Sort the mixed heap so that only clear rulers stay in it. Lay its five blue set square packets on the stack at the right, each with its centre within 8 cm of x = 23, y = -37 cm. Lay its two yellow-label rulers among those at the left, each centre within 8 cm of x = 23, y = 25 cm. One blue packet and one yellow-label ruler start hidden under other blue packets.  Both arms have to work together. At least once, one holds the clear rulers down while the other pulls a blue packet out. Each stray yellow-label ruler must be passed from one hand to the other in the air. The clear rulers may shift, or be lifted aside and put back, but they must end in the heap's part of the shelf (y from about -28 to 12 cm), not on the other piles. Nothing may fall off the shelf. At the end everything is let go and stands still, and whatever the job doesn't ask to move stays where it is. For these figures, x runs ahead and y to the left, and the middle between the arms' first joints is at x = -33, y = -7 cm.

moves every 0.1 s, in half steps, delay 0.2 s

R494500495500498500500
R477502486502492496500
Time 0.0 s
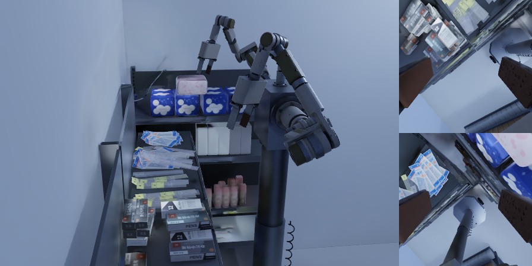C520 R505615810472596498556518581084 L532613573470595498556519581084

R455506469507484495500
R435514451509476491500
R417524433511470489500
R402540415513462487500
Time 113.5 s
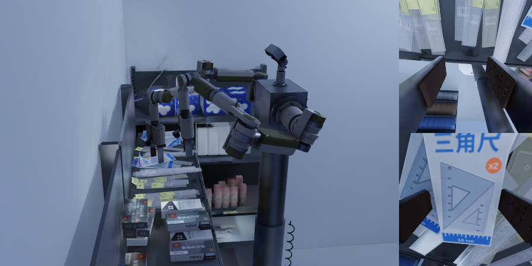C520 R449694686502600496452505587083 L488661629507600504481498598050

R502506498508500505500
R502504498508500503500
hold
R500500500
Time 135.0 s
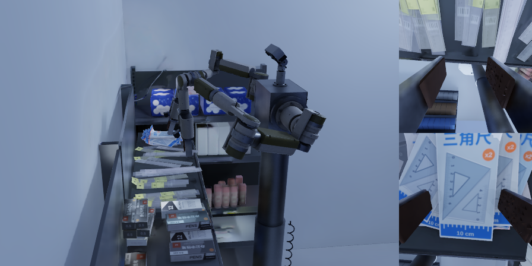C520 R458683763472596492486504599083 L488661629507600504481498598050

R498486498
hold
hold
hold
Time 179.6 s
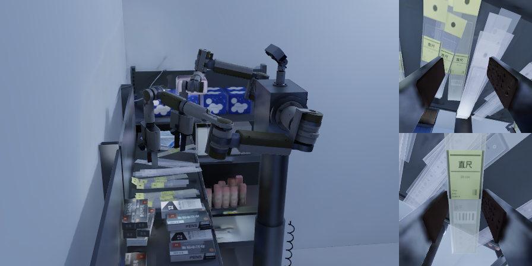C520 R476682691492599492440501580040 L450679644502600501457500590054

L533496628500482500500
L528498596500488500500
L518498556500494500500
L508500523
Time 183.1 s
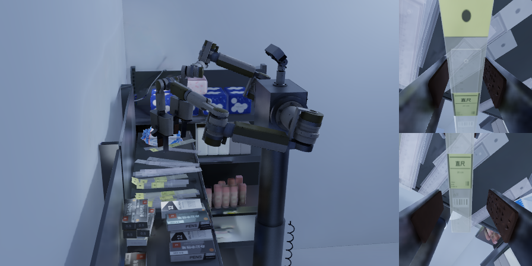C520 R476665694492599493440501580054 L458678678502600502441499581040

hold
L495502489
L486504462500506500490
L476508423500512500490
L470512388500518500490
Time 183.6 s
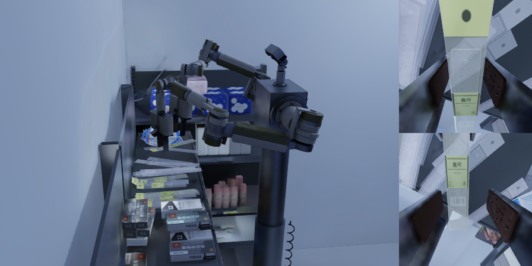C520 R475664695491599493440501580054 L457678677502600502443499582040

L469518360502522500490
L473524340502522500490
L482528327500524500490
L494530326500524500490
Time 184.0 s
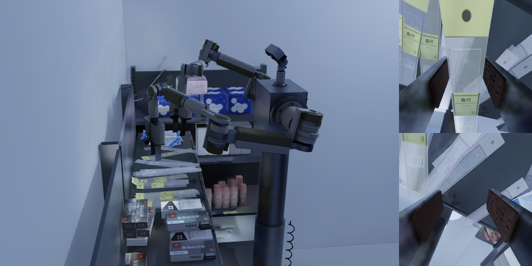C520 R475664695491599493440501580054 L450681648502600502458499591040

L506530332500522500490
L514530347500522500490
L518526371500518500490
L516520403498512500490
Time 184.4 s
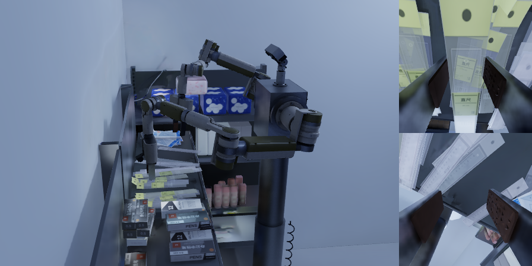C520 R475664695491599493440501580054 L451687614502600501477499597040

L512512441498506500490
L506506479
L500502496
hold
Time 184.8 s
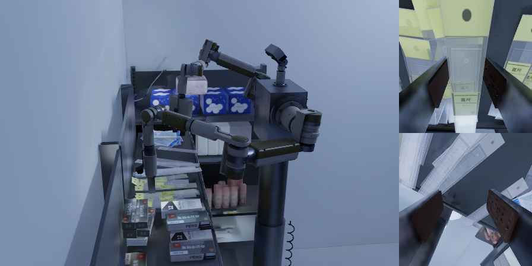C520 R475664695491599493440501580054 L453690601502600500483500598040

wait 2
L500502500
L500504500
L500504500
L500504500
L500506500
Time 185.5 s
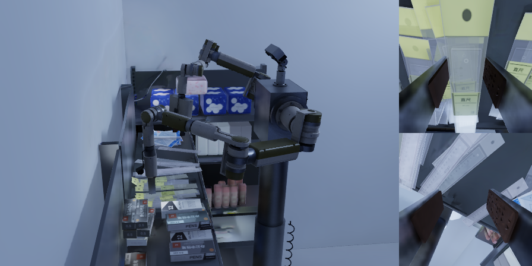C520 R475664695491599493440501580054 L453690601502600500483500599040

L500506500
L500506500
hold
hold
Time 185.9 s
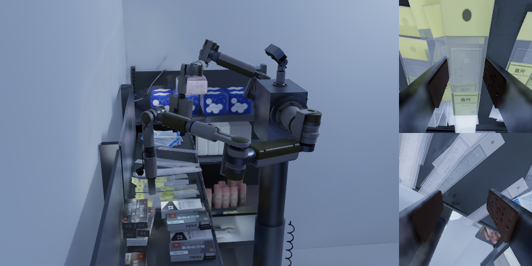C520 R475664695491599493440501580054 L453691601502600500483500599040

L500504500
L500506500
L500506500
hold
L500504500
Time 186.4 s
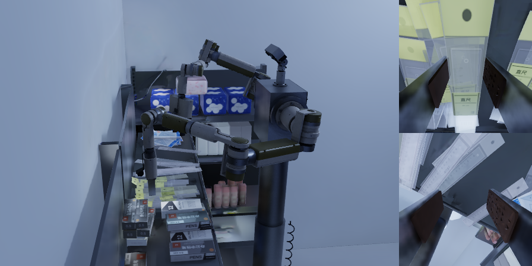C520 R475664695491599493440501580054 L453692601502600500483500599040

L500504500
L500506498
L500506498
hold
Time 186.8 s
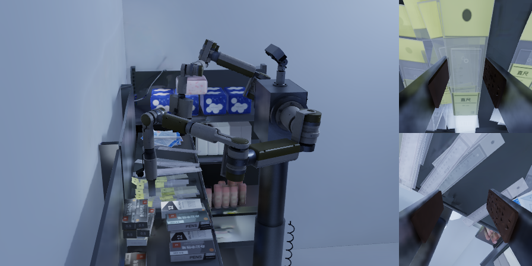C520 R475664695492599493440501580054 L453693601502600500483500599040

L500504500
L500504500
L500500500
L500500500
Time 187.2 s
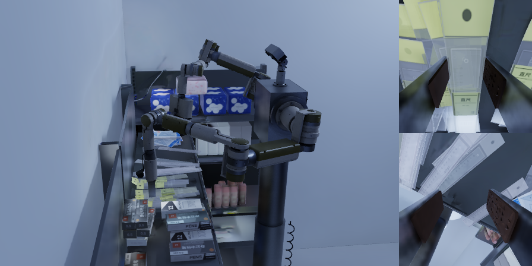C520 R475664695492599493440501580054 L453694601502600500483500599040

L500500500
hold
L500498500500500500515
L500496500500500500515
L500484500500500500507
L500472500
L500452500
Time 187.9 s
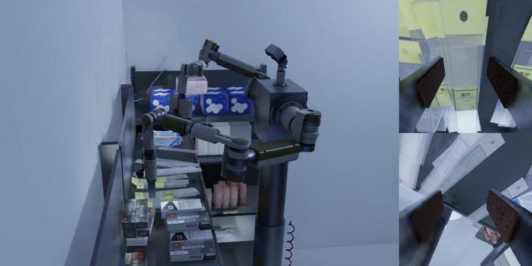C520 R475664695492599493440501580054 L453693601502600500483500599054

L500434500
L498456502
L498486502
hold
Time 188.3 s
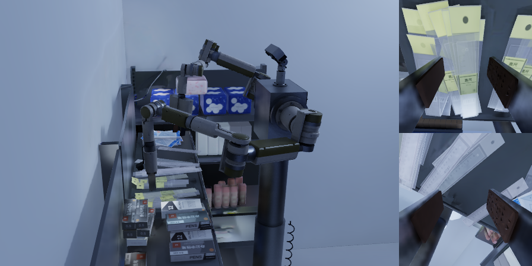C520 R475664695492599493440501580054 L453682600501600500482500598054

hold
hold
hold
hold
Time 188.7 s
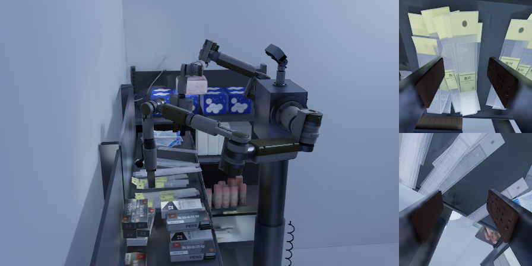C520 R475664695492599493440501580054 L453682600502600500482500598054

hold
hold
hold
hold
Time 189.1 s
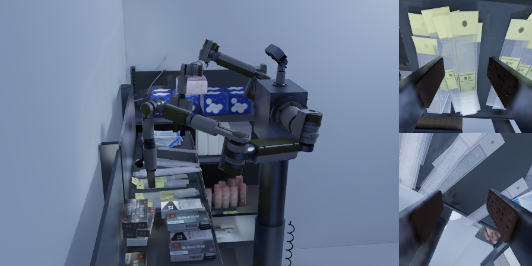C520 R475664695492599493440501580054 L453682600502600500482500598054

hold
hold
hold
hold
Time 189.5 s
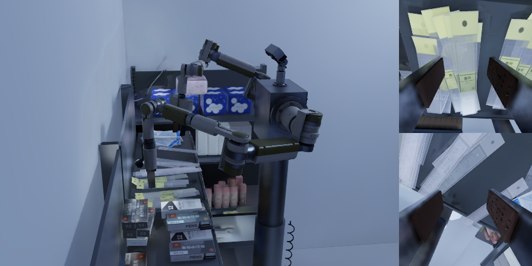C520 R475664695492599493440501580054 L453682600502600500482500598054

done
